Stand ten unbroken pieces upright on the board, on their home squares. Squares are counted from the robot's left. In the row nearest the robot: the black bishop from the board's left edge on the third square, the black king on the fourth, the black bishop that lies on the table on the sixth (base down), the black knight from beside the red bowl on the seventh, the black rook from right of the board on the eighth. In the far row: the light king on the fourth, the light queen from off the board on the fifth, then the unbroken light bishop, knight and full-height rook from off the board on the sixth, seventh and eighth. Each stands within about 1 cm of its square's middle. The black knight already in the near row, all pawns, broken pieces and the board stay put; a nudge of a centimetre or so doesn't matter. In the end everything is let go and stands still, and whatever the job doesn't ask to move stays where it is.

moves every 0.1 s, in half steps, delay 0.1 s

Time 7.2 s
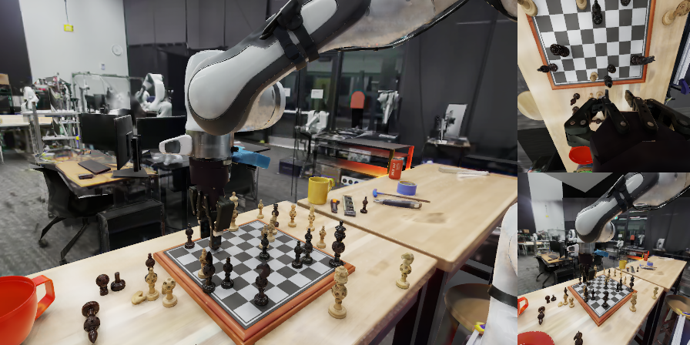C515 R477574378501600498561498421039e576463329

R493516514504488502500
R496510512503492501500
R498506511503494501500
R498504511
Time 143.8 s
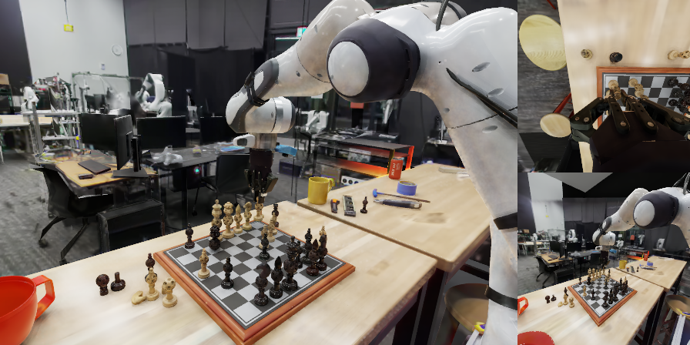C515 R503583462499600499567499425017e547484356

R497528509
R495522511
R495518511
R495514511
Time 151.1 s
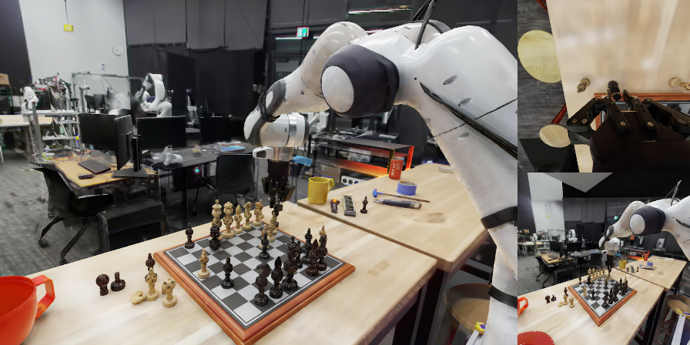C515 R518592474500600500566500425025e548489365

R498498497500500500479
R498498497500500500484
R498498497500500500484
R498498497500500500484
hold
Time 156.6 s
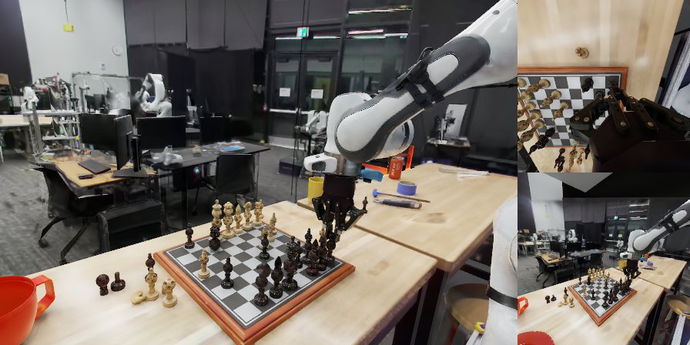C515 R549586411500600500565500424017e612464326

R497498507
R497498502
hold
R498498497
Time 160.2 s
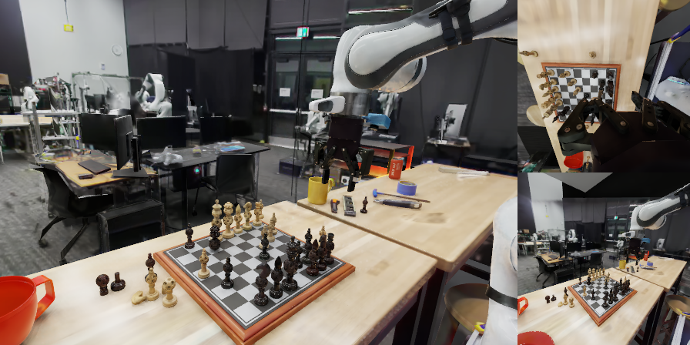C515 R548553411498600500567502426069e624469318

R502494503499506496512
R502494503499506496500
R502494503499506496500
R502494503499504496500
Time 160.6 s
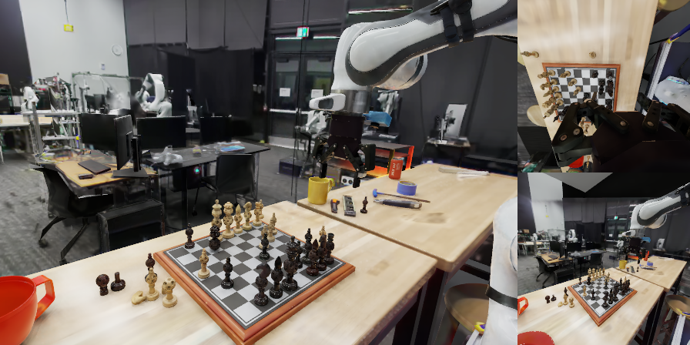C515 R549552411498600500566501425085e624469318

R502496506
R500500507
R499502506
R499502503
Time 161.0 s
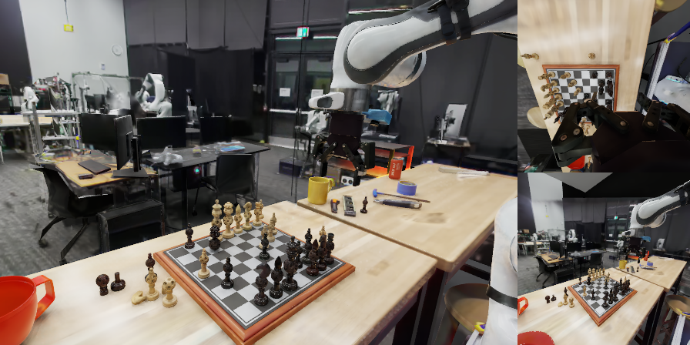C515 R549551411500600500566500424085e623468318

hold
hold
hold
hold
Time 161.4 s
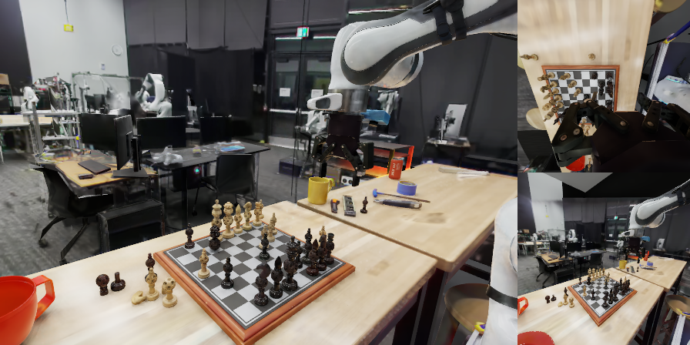C515 R549551412500600500565500424085e622468318

hold
hold
hold
hold
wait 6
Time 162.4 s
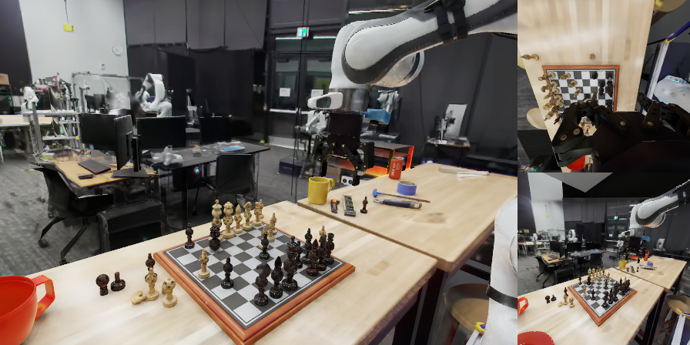C515 R549551412500600500565500424085e622468318

done
